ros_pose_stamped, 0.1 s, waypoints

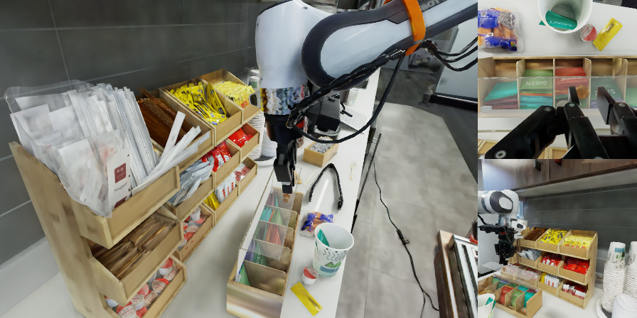R 512 139 232, -18 -4 -98, -19 98 -1, 26. Camera 376 625 559, 42 -77 -48, -87 -50 5
pose: {position: {x: 0.5116, y: 0.1386, z: 0.2321}, orientation: {x: 0.094, y: -0.991, z: 0.011, w: 0.091}}
gripper: {position: 0.0262}

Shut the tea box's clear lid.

pose: {position: {x: 0.5099, y: 0.1377, z: 0.2316}, orientation: {x: 0.096, y: -0.991, z: 0.013, w: 0.092}}
gripper: {position: 0.0266}
